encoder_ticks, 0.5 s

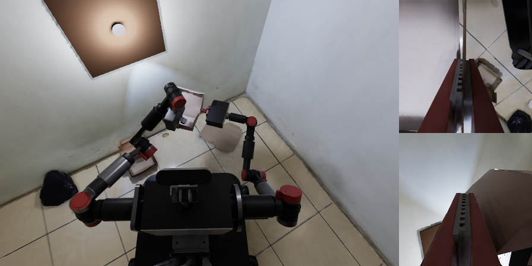R joints 138 -99 -77 -69 64 82 116, 529 -42 549, 34 94 -8, -94 34 0, 0. L joints -162 -122 124 -61 -32 131 48, 427 66 545, -1 0 -100, -94 34 1, 1. Camera -129 -40 1490, 48 -1 -88, -2 -100 0
3614,920,1170,1258,2776,2986,3367,0,203,660,3462,1350,1681,3534,2592,1

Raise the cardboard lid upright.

3608,918,1168,1247,2776,2992,3374,0,203,660,3462,1350,1681,3534,2592,0
